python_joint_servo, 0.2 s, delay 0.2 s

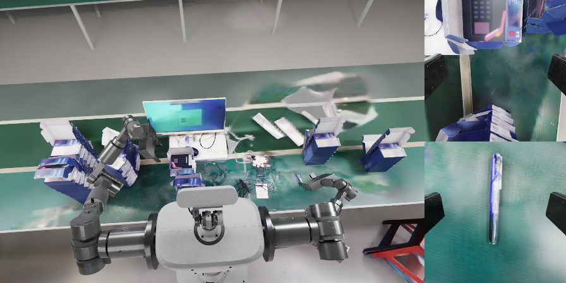R joints 100 -68 -50 -76 34 83 -60, 420 -630 77, 44 15 -89, 32 -95 0, 94. L joints -134 -78 131 -97 -52 108 37, 538 263 338, 0 -25 -97, -100 1 -1, 94. Camera -178 -5 1556, 53 -3 -85, -6 -100 -1
right.servo_j([1.739, -1.193, -0.877, -1.323, 0.593, 1.456, -1.052])
right.gripper.move(0.094)
left.servo_j([-2.347, -1.353, 2.294, -1.687, -0.902, 1.889, 0.637])
left.gripper.move(0.094)

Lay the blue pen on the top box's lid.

right.servo_j([1.760, -1.210, -0.881, -1.264, 0.573, 1.402, -1.064])
right.gripper.move(0.067)
left.servo_j([-2.343, -1.356, 2.296, -1.687, -0.901, 1.886, 0.637])
